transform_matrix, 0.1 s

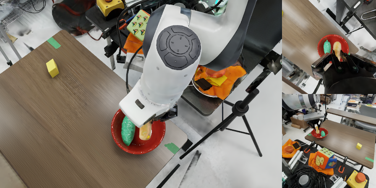R 479 213 52, 9 -12 -99, -70 70 -15, 26. Camera 639 383 686, -29 -33 -90, -73 68 -2
matrix: -0.712 -0.697 0.088 0.479 -0.702 0.703 -0.118 0.213 0.020 -0.146 -0.989 0.052; gripper: 0.026

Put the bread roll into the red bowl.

matrix: -0.726 -0.682 0.092 0.484 -0.688 0.719 -0.097 0.217 0.001 -0.134 -0.991 0.017; gripper: 0.000
